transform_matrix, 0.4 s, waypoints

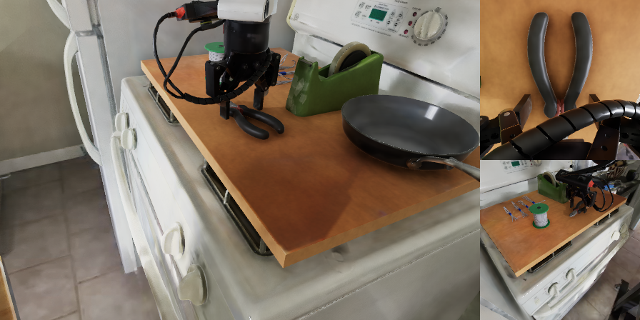R 538 42 77, 0 0 -100, -100 7 0, 73. Camera 175 -368 336, 55 62 -56, 77 -64 5
matrix: -0.066 -0.998 -0.004 0.538 -0.998 0.066 -0.001 0.042 0.001 0.004 -1.000 0.077; gripper: 0.073

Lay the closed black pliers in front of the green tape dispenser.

matrix: -0.066 -0.998 -0.004 0.520 -0.998 0.066 -0.004 0.029 0.005 0.004 -1.000 0.153; gripper: 0.087
